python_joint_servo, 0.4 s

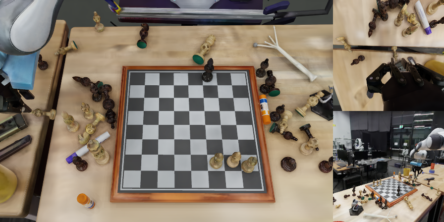R joints -31 33 -14 -88 13 118 40, 522 -449 69, 1 7 -100, 100 2 1, 31. Camera 862 -104 693, -45 0 -89, 0 100 -1
arm.servo_j([-0.539, 0.579, -0.236, -1.543, 0.230, 2.066, 0.696])
arm.gripper.move(0.031)

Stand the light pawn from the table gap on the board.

arm.servo_j([-0.604, 0.675, -0.188, -1.422, 0.263, 1.952, 0.576])
